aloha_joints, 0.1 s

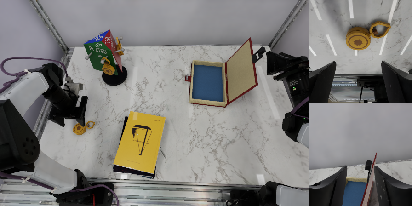R joints -14 79 32 63 -20 23, 417 -328 282, 96 13 26, 20 -93 -29, 47. L joints 17 99 69 -61 -1 17, 247 396 71, -3 -1 -100, 1 -100 1, 79. Camera -3 24 704, 48 7 -87, 5 -100 -5
[0.300, 1.724, 1.197, -1.073, -0.013, 0.302, 0.90, -0.239, 1.383, 0.562, 1.103, -0.344, 0.404, 0.53]

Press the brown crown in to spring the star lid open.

[0.337, 1.729, 1.232, -1.053, -0.012, -0.058, 0.93, -0.239, 1.383, 0.562, 1.103, -0.344, 0.404, 0.52]
